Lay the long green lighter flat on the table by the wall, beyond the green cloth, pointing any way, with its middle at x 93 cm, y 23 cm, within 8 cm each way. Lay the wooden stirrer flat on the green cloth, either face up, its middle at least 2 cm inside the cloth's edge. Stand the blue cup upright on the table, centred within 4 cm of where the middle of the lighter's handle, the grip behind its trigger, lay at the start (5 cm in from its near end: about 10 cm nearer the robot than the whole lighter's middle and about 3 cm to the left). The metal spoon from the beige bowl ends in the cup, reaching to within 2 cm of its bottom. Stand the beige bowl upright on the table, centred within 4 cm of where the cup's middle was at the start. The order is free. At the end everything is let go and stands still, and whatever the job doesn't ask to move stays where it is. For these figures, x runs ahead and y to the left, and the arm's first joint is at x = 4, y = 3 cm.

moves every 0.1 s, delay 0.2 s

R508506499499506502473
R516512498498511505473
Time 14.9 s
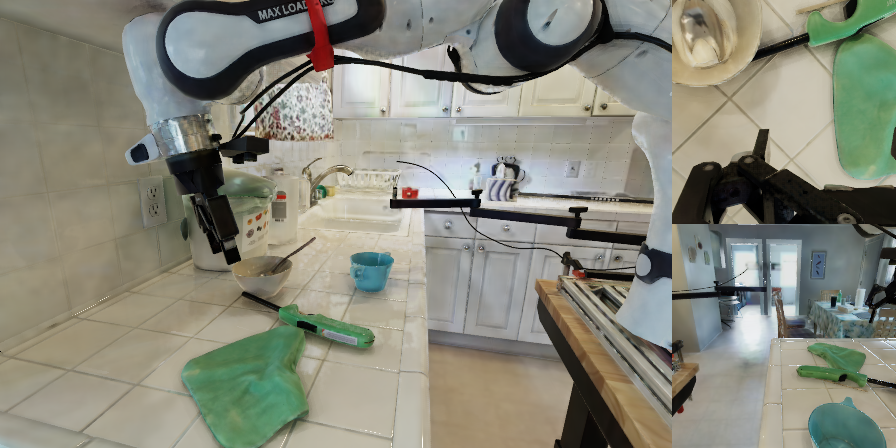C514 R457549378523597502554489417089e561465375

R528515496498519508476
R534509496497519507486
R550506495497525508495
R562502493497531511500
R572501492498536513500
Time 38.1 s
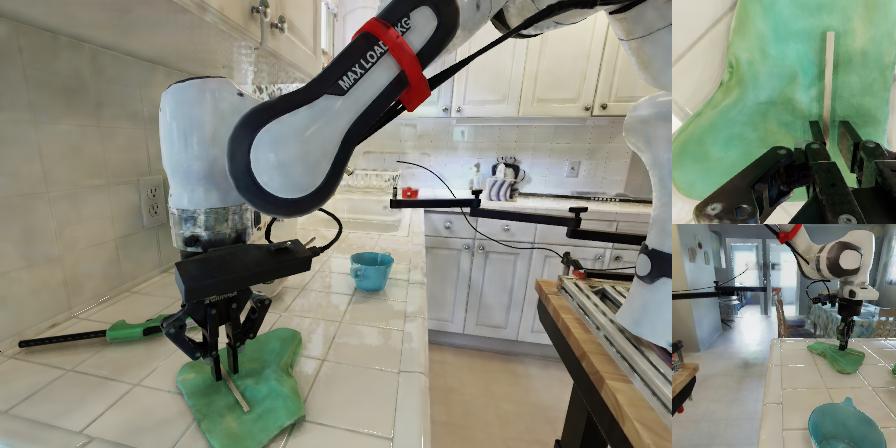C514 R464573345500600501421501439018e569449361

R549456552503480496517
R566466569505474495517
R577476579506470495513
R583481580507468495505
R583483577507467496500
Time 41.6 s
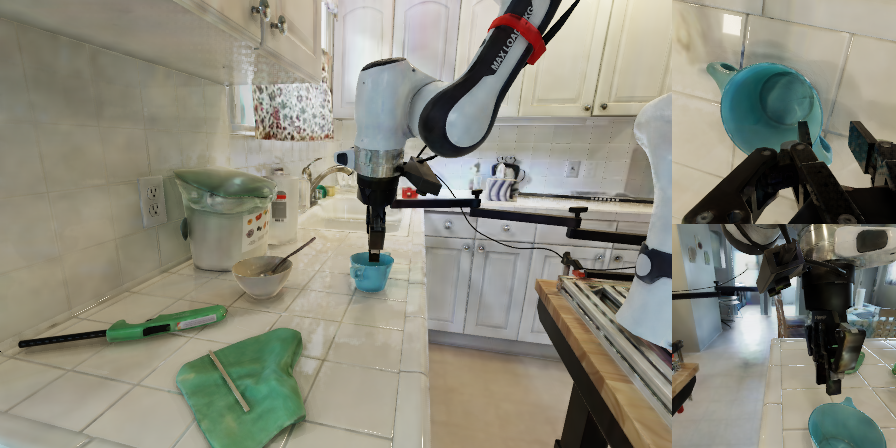C514 R520558411502597523495523403035e604417378

R499528509
R498522509
R496516508
R495509507
R495505506
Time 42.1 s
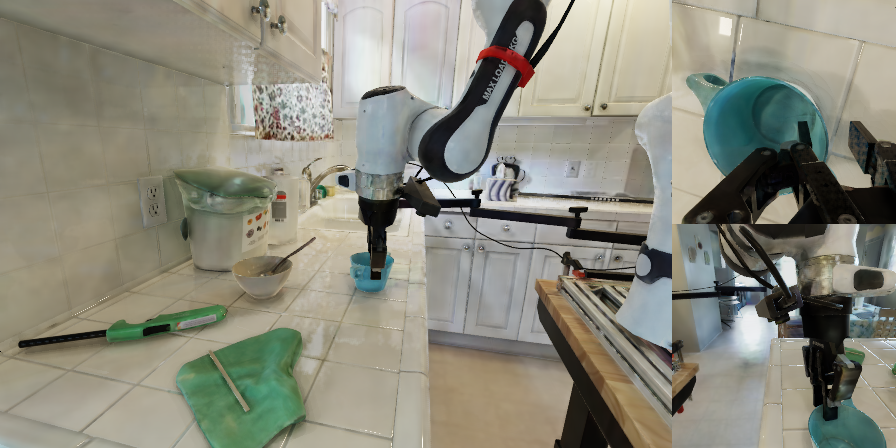C514 R522567413502597522496522403035e599419380

R495502505
R495500504501502502500
R496500503501502501465
R498501502501501501465
R499501500500501500468
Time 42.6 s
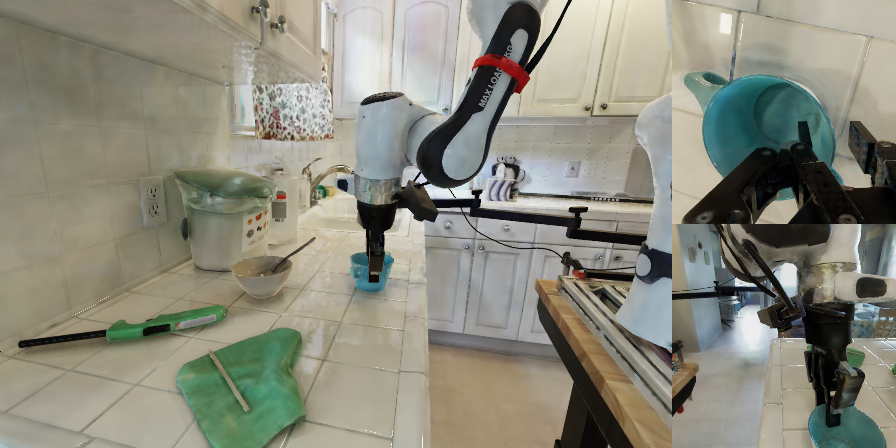C514 R521568414501597523495523403032e597420380

R500501499500500500478
R499493496500500500487
R499485495
R498481491
R500477488
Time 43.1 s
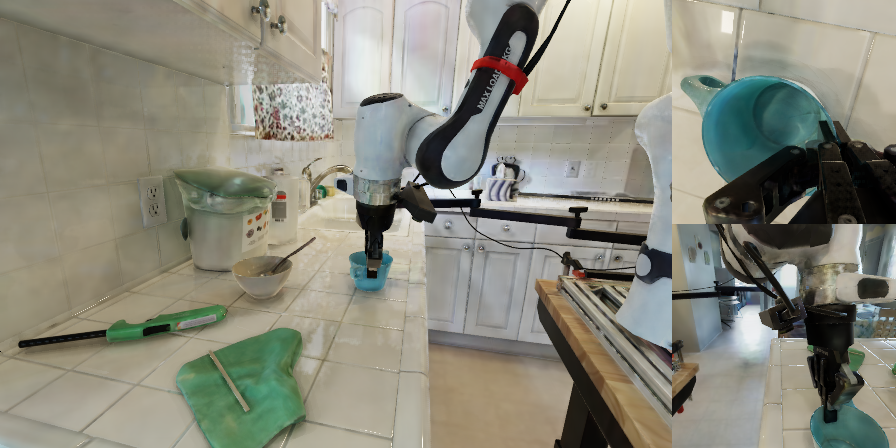C514 R520568414501597523494523403004e597420380

R503480489
R506483491
R508487494
R509490496
R510492496499501497496
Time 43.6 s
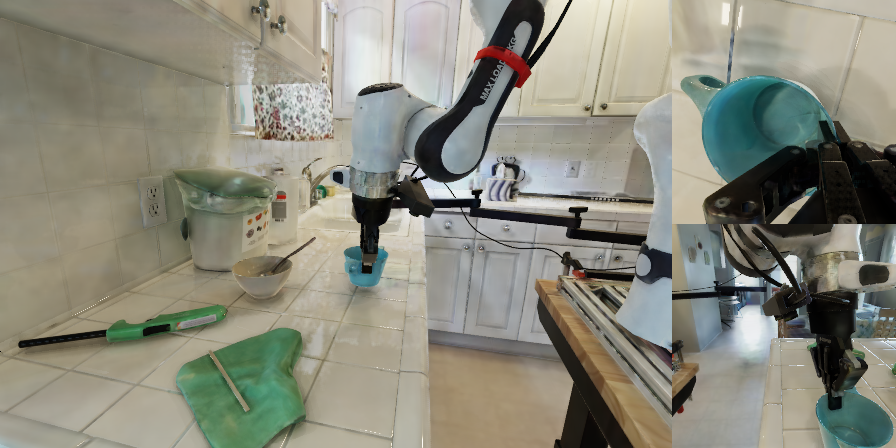C514 R517564412499597524495524403004e599419379

R509492496499501497496
R508492495
R505494495
R504496496
R504499498
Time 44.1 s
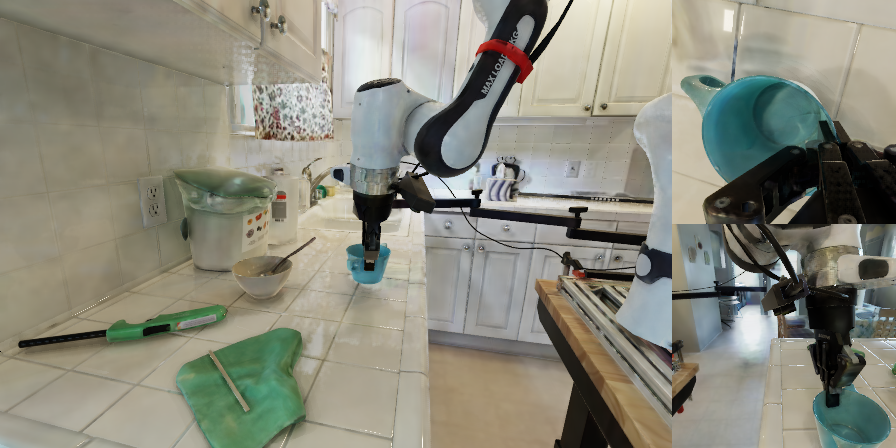C514 R519562411501597524493524403004e600419378

R503501499
R502502501
R500502501
R499501502
R498501502
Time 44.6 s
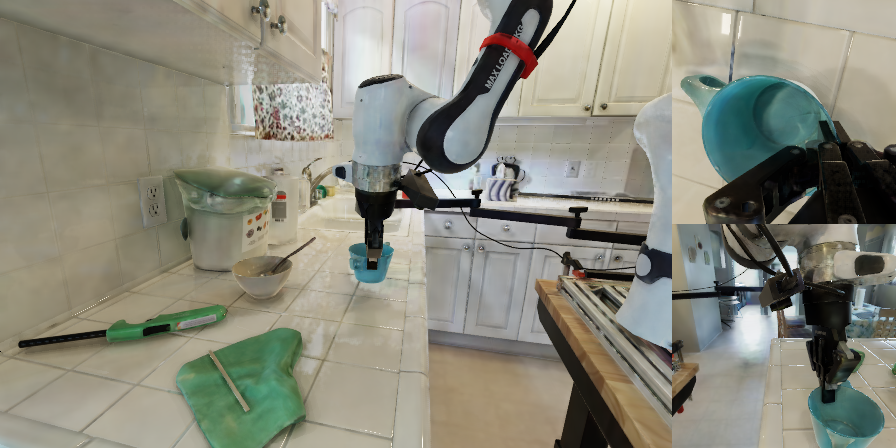C514 R520562411502597523494523403004e601418378

R498501502
R498501502
R498501501
R498501501
R498501500
R498501500
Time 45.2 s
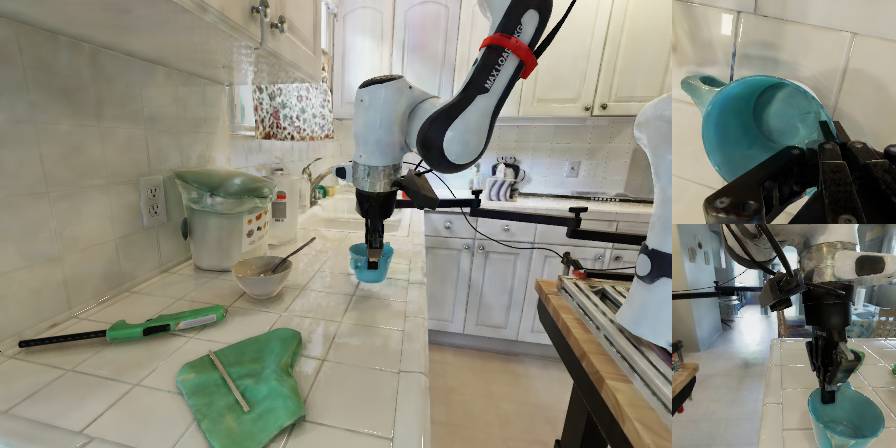C514 R520562411502597523495523403004e601418378

R496500489500496501496
R494500478500492501496
R491499457500485501496
R490498441500479501496
R490497426501474501496
R490495419501471501496
R491494418502469501496
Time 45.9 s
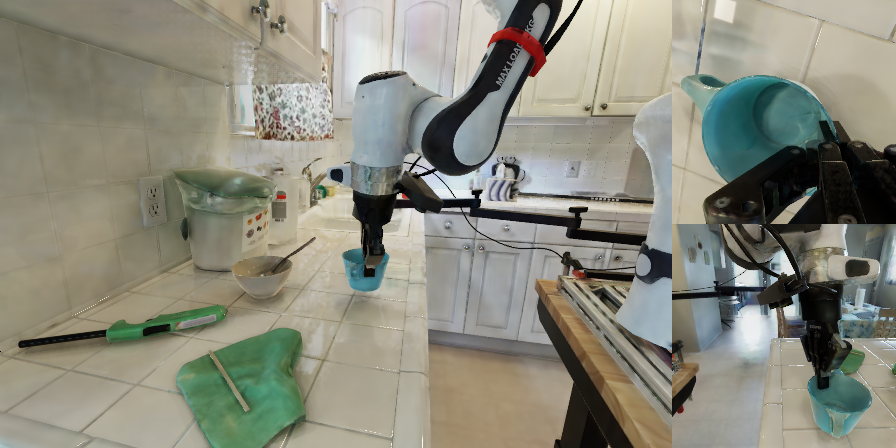C514 R515562393497598521515522404004e601418374

R490493419502469501496
R492502432502473501496
R492511445502477501496
R493518468502485501496
R494525485501491501496
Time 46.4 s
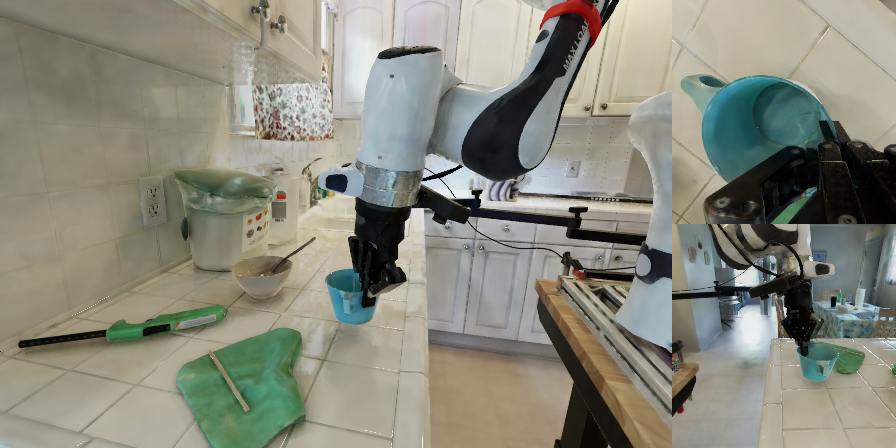C514 R513562366490598520544522413004e601418369

R494522496501495501496
R493516500501497501496
R492509501
R492505501
R492503501
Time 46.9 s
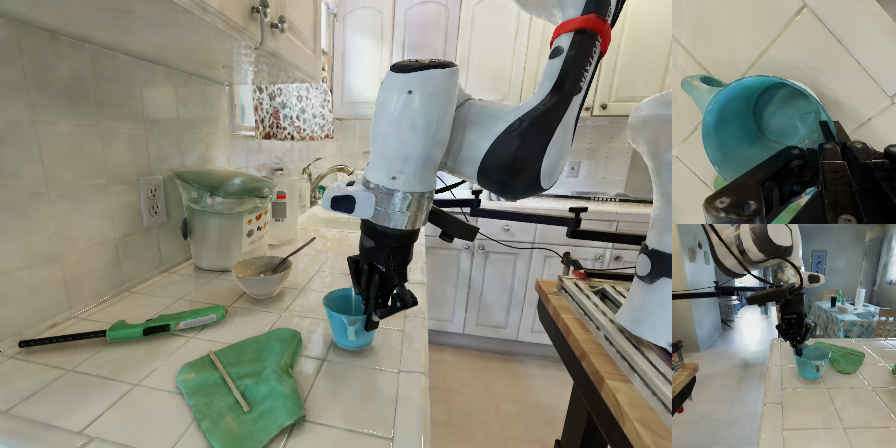C514 R513567361490598519551521417004e598420368

R493504501
R494504501
R496504499
R498503498
R500501498
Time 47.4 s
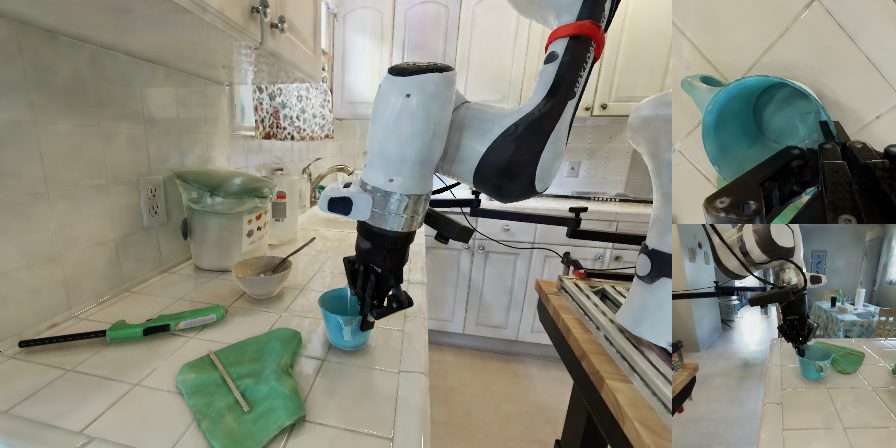C514 R511568362488597519552523418004e597420368

hold
hold
hold
hold
hold
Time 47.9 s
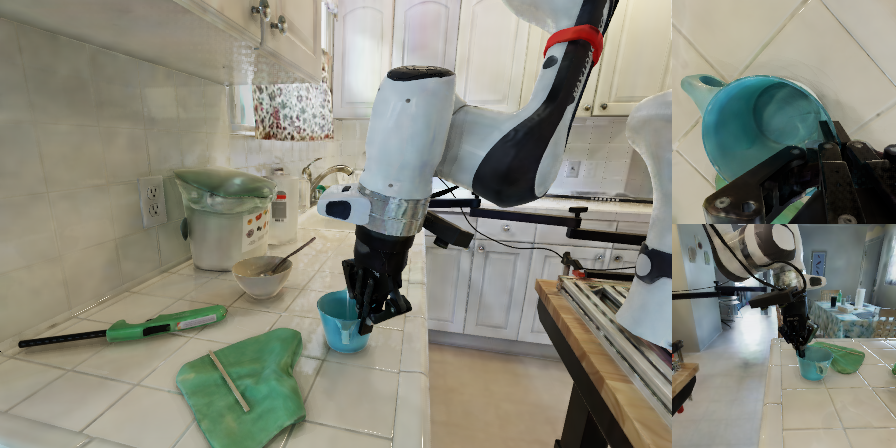C514 R511568362488597520551523417004e596421367

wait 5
R501498500500500500528
R501498500500500500528
R502485498500500500525
R504473496500500500517
R506454494500500500508
R511440494
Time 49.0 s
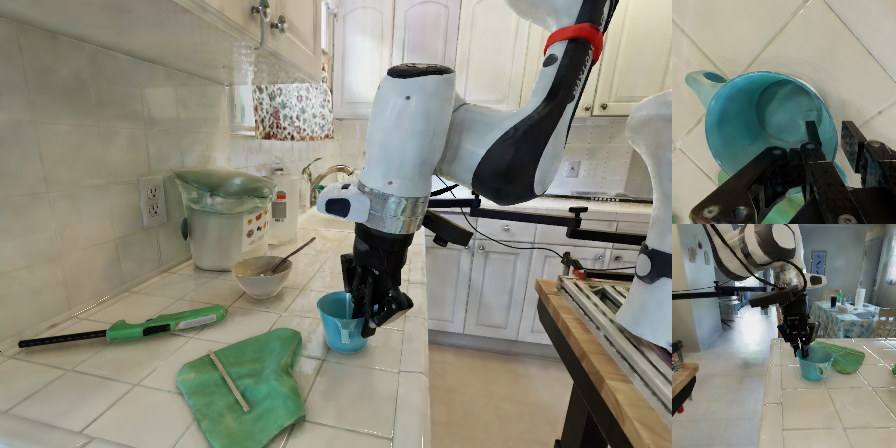C514 R510566362486597520551524417032e599419368

R506443517496498499508
R500452542493496499508
R492471569490495500506
R486486584489494501500
R479497587487493502500
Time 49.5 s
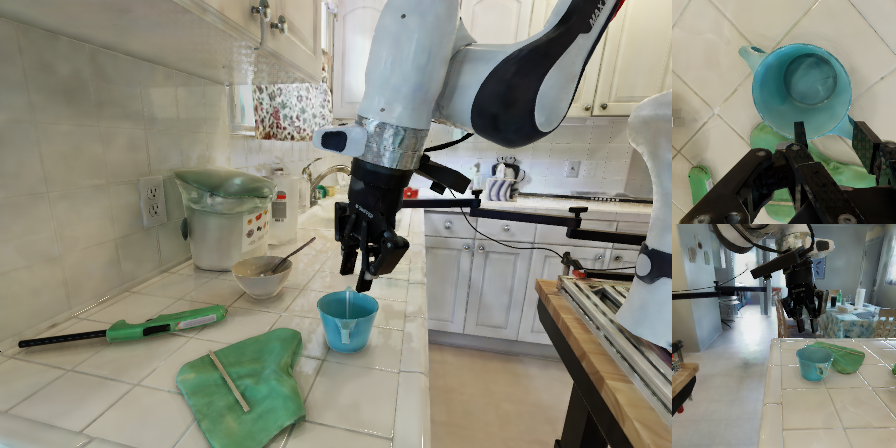C514 R506546368483597515551522416040e609414370

R475502585487492504500
R468504582487491504500
R462506580487490505500
R459509580486490504500
R458511578485489503500
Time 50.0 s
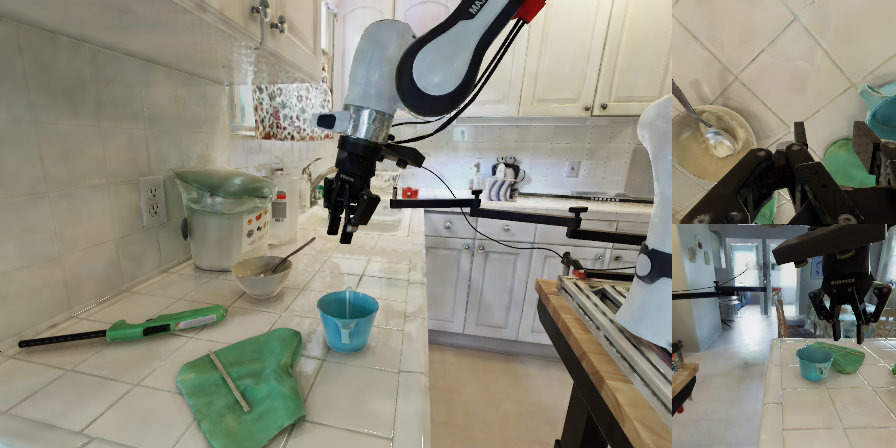C514 R498542406476597498555512418040e607416380

R457516573484489503500
R456519568484490503500
R461528543487492503500
R466534521490493503500
R473530501492494502500
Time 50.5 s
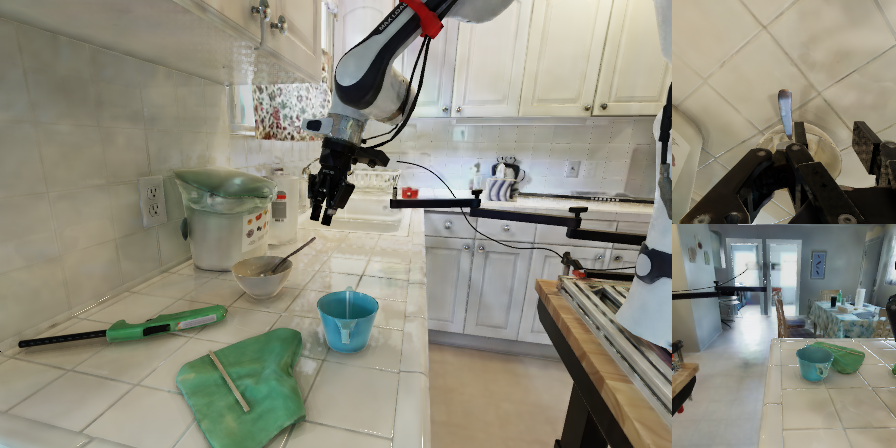C514 R489545435474595485561504421040e596424391

R480521491493495501500
R485511490494496502500
R490504492495497502500
R493503493495498502500
R494503493495498501500
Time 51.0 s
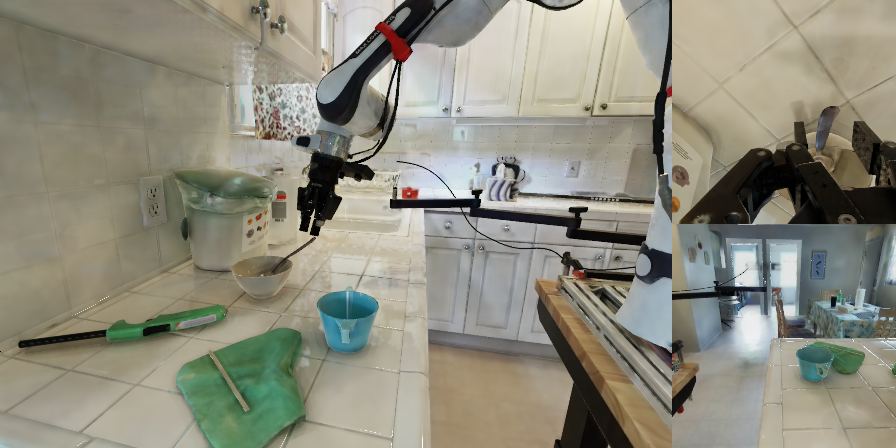C514 R485551435474595482563502423040e590429397

R496504495496498501500
R497505498497498501500
R498504500
R499502500
hold
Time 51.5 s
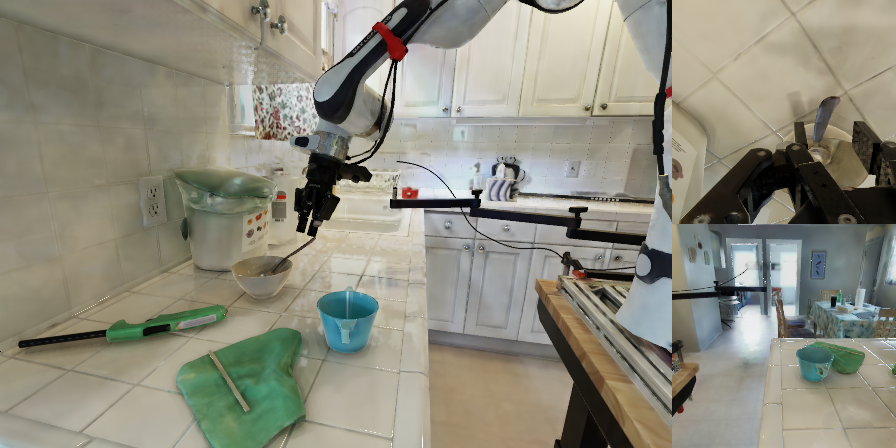C514 R483552434474594478565500424040e589430397

hold
hold
hold
hold
hold
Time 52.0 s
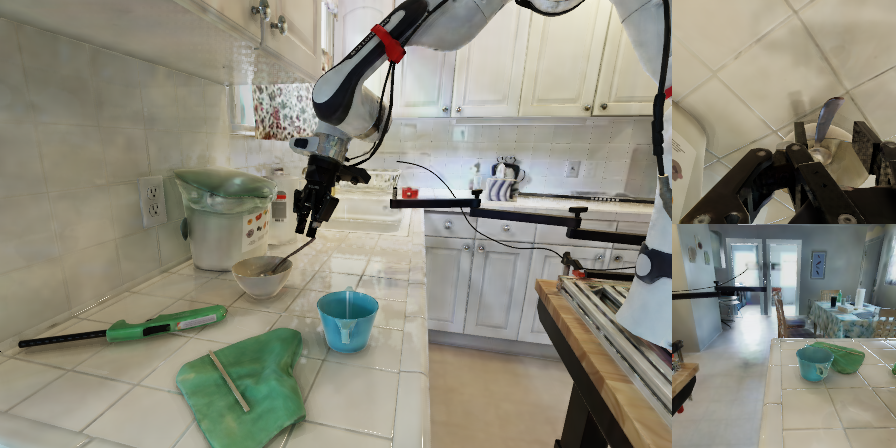C514 R483552434474594477565500424040e588431398

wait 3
R499508498
R497517495
R494527493
R491536492
R489534494
R488529497
R488519500
R489510503502500502500
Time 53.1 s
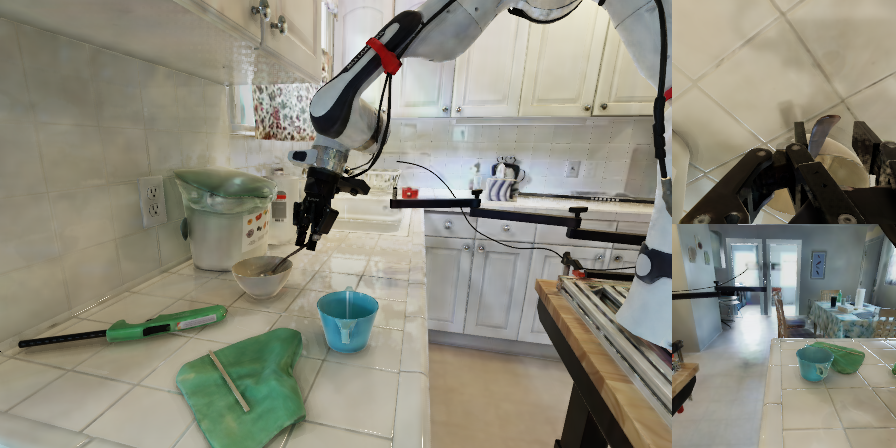C514 R483561430476594475565497424040e586434399

R490505504502500502500
R491504504502500502500
R492504503502500502460
R493505503502500502460
R494505503502500502463
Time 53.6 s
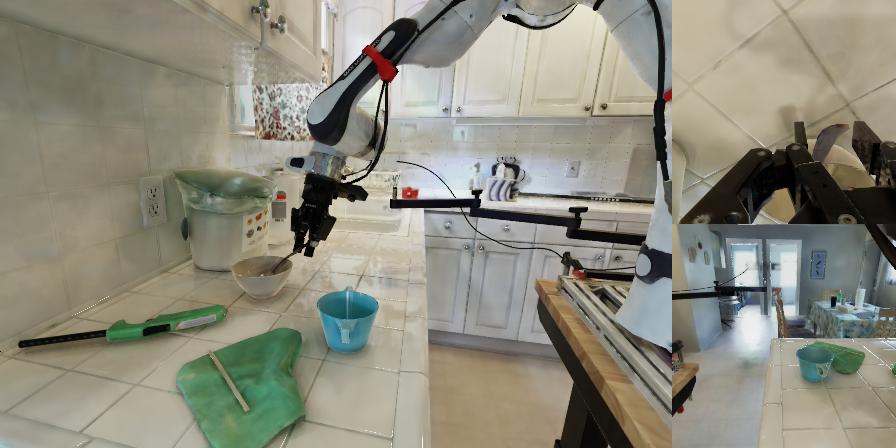C514 R482562430475594476565497424037e585436400

R495505502502500501473
R497493501501500500482
R499482501501500500487
R501467501501500500487
R504455501500501499487
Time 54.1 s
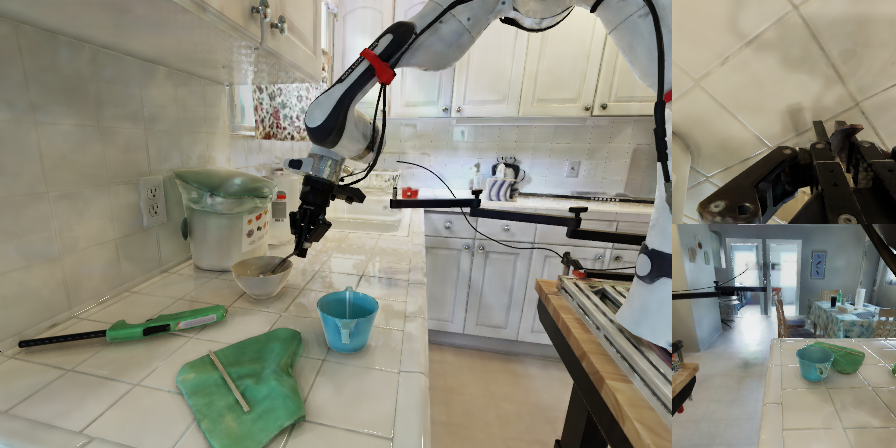C514 R479563431473594477566500424013e584436399

R508452499
R511453498499501497490
R514466498499501496490
R515480497500501495490
R516490498500501495490
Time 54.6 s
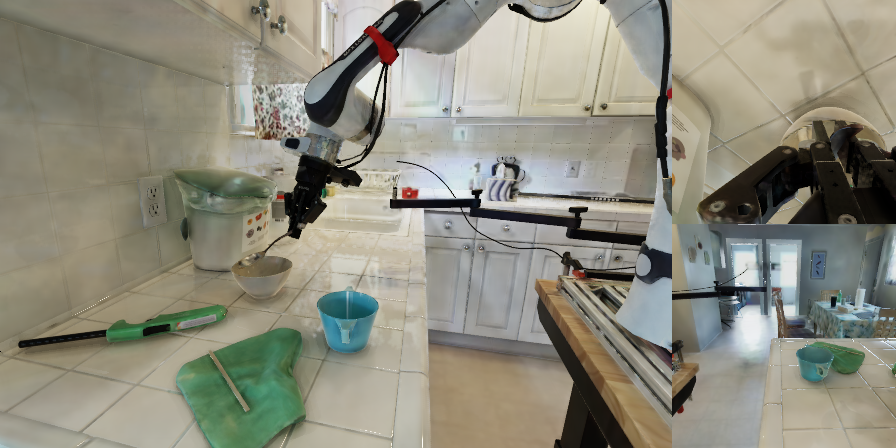C514 R476549432470593477566503425013e587432398

R516495498500502494490
R516496498500502494490
R516496498500502494490
R514495498500501496490
R510495498
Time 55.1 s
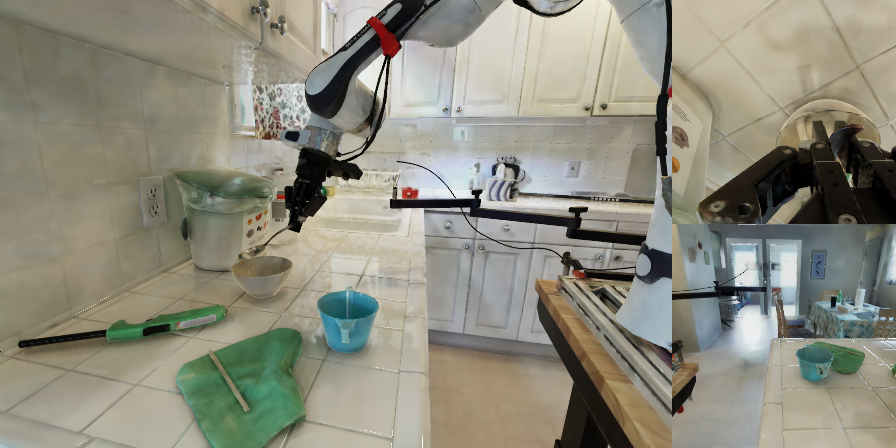C514 R478548432472593477566501425013e588431397

R507496498
R504498499
hold
hold
hold
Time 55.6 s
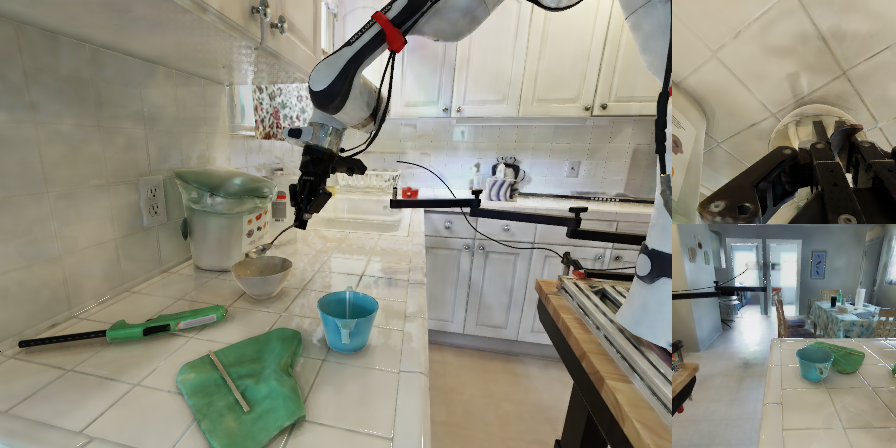C514 R481547431474594478565500424013e590429396

R498501501
R498501501
R498501501
R498501501
R498501501
R498501501
R498501501
R505498493501502499490
R512495485502505498490
R525489469504510496490
R537482456505514495490
R549476443507517493490
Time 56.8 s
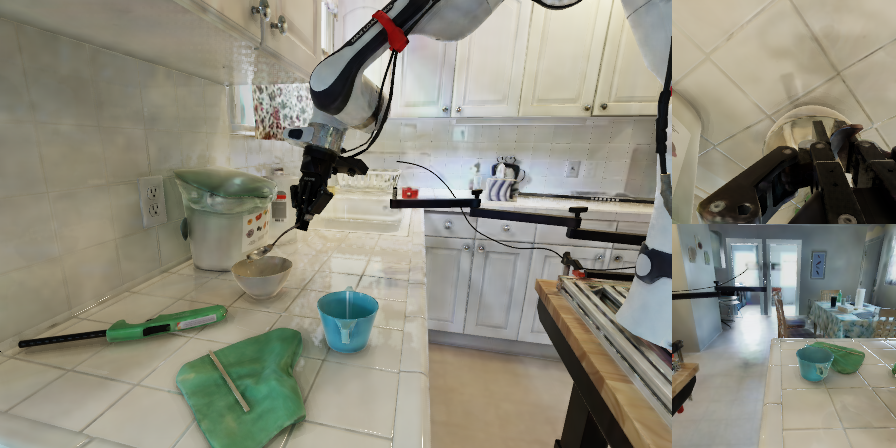C514 R482547428476595479563498422013e592427393

R558473436507519492490
R564472434507520492490
R567473435507521492490
R568476436506522492490
R567478437506522492490
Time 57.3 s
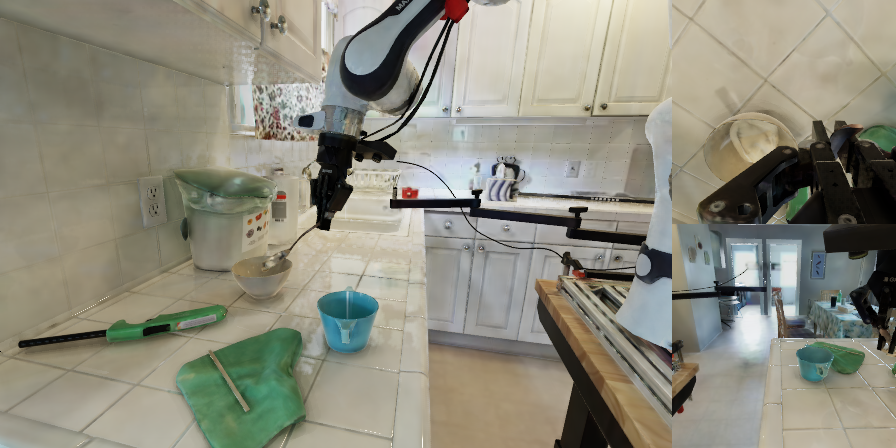C514 R498540405485598490545498410013e605417381

R567480437505522492490
R566481436504521491490
R557496446503518492490
R547511457502515493490
R532528476502510496490
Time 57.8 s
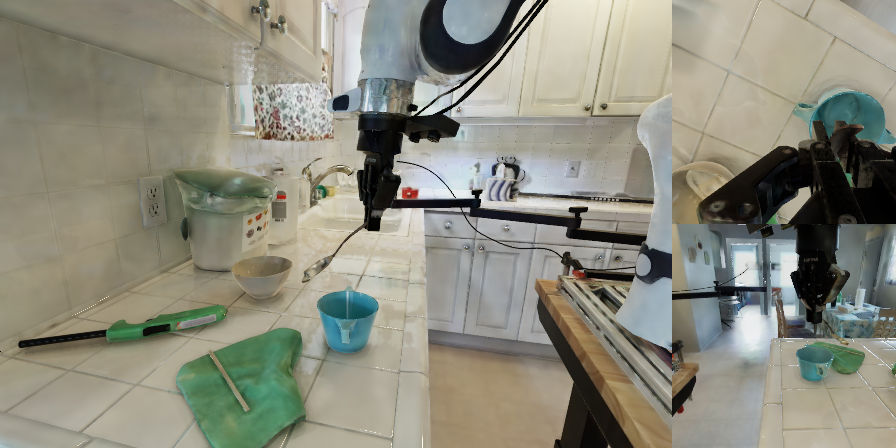C514 R521535379496600498518499402013e623410372

R519539490501506497490
R507543498501503500490
R499546500
R496542500
R494536500
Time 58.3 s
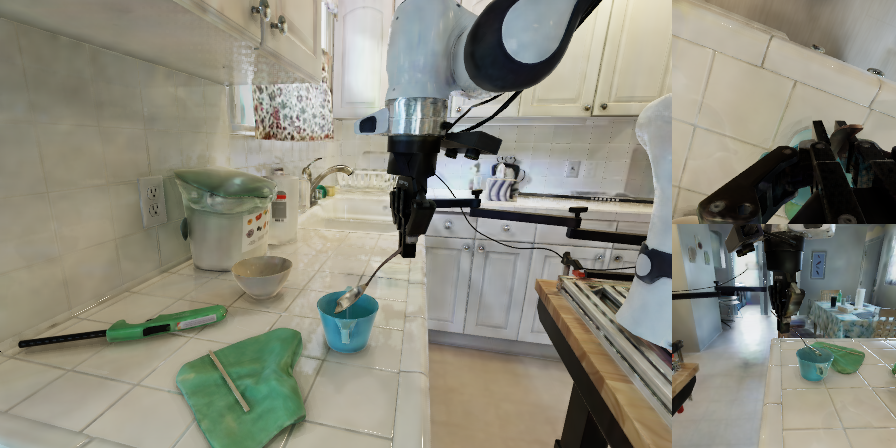C514 R529548375500600499512500401013e623410371

R494523500
R494512500
R494505500
R493501500
R493500500
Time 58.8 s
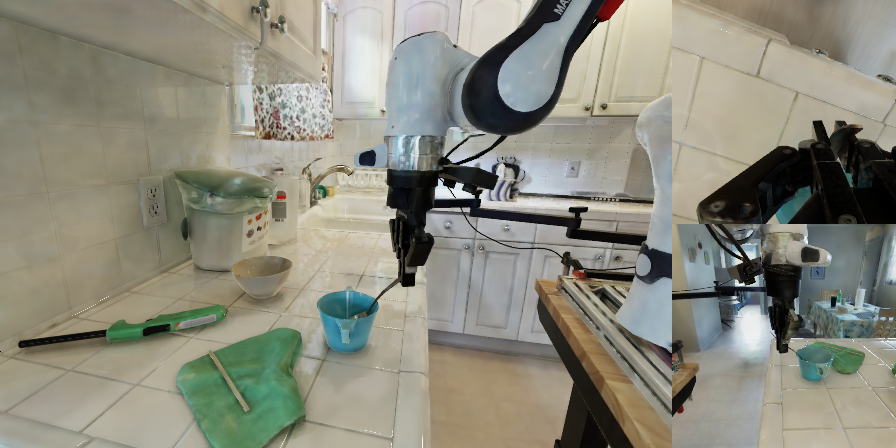C514 R529555374500600499512499401013e617412372

R495501500
R497501500
R498501500
hold
hold
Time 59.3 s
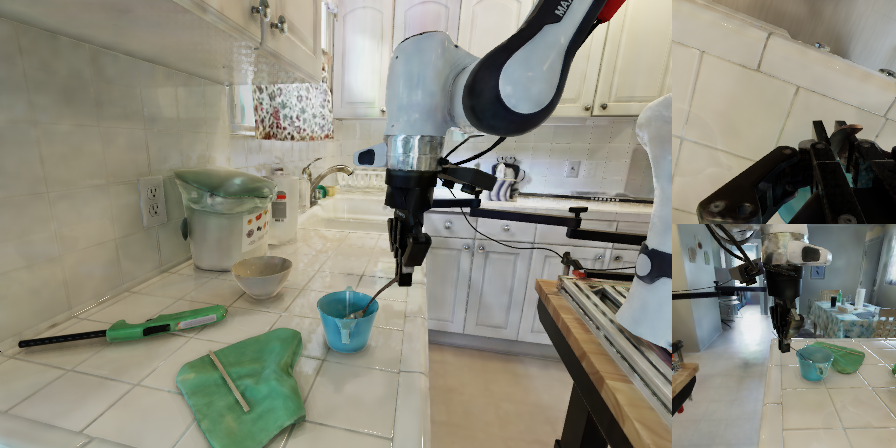C514 R528555374498600500512500401013e616412372

hold
hold
hold
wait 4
R500500500500500499522
R500500500500500499522
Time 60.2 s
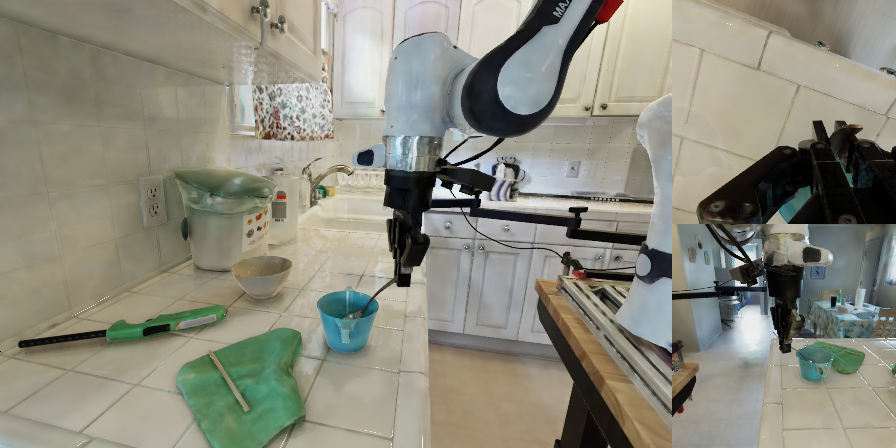C514 R527555375498600500511500401013e616412372

R501500500500500499522
R501500500500500499513
R502486500
R502472500
R491457505502498500500
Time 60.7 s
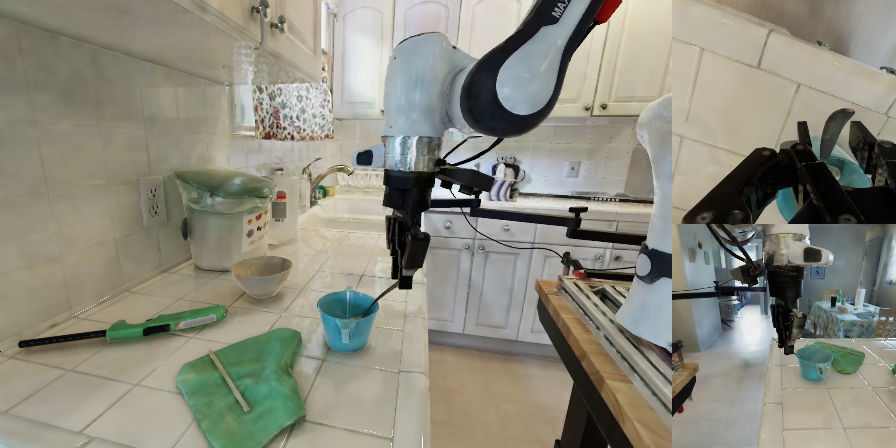C514 R527554375499600500511500401035e617412372

R481445509503496500500
R459458519507492501500
R440478527510488501500
R426499532512486501500
R417516533512485500500
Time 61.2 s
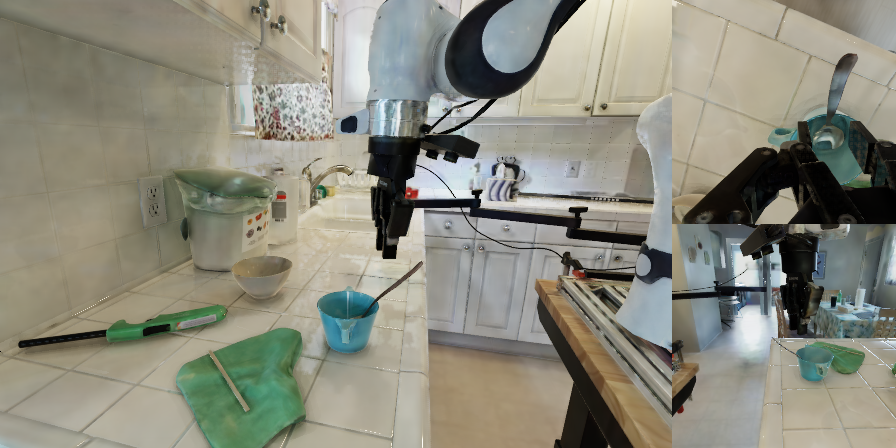C514 R514540380495600508520509402035e614413373

R411527533512485500500
R407530534512485500500
R410533533511486501500
R413535531510486502500
R435536522507489502500
